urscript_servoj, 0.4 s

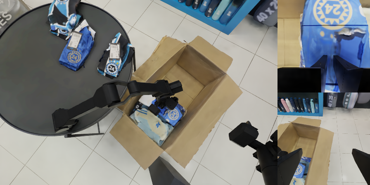R joints 0 69 73 -45 0 -1, 347 -308 287, 76 0 -65, 2 -100 2, 86. L joints -39 152 103 -32 12 58, 362 -30 -128, -2 -26 -97, -99 13 -2, 7. Camera 147 0 753, 21 14 -97, 55 -84 0
servoj([0.0076, 1.2068, 1.2779, -0.7846, 0.0024, -0.0231]) # right
rq_move(0) # right
servoj([-0.6795, 2.6478, 1.7929, -0.5619, 0.2144, 1.0078]) # left
rq_move(235) # left

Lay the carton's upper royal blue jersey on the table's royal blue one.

servoj([-0.6393, 2.4315, 1.8238, -0.7920, 0.2193, 0.9945]) # left
rq_move(255) # left
